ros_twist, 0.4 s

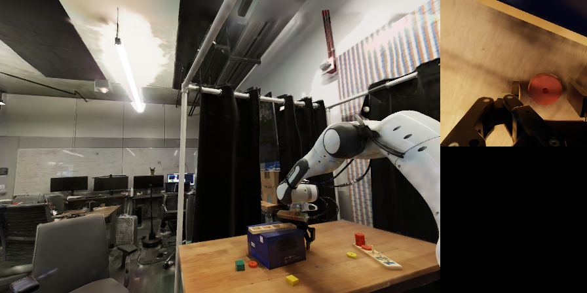R 641 -217 16, -2 1 -100, 95 30 -2, 53. Camera -63 498 392, 91 -40 14, -39 -92 -4

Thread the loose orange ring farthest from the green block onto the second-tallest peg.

twist: {linear: {x: 0.001, y: 0.000, z: 0.001}, angular: {x: 0.00, y: 0.00, z: 0.00}}
gripper: {position: 0.052}
